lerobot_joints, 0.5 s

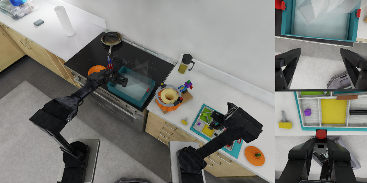R joints -50 18 33 13 43 -21, 227 -510 138, 6 13 -99, -60 -79 -14, 22. L joints -25 6 14 1 40 -1, 431 109 304, 43 -19 -88, -39 -92 1, 78. Camera -99 -23 1082, 51 2 -86, 5 -100 1
{"right_j1.pos": -49.6, "right_j2.pos": 17.6, "right_j3.pos": 32.6, "right_j4.pos": 12.8, "right_j5.pos": 42.8, "right_j6.pos": -21.4, "right_grip.pos": 28, "left_j1.pos": -25.2, "left_j2.pos": 6.1, "left_j3.pos": 13.9, "left_j4.pos": 1.0, "left_j5.pos": 39.9, "left_j6.pos": -0.9, "left_grip.pos": 100}

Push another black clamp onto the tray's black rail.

{"right_j1.pos": -54.8, "right_j2.pos": 33.9, "right_j3.pos": 11.4, "right_j4.pos": 0.0, "right_j5.pos": 58.0, "right_j6.pos": -20.0, "right_grip.pos": 0, "left_j1.pos": -25.2, "left_j2.pos": 6.1, "left_j3.pos": 13.9, "left_j4.pos": 1.0, "left_j5.pos": 39.9, "left_j6.pos": -0.9, "left_grip.pos": 100}
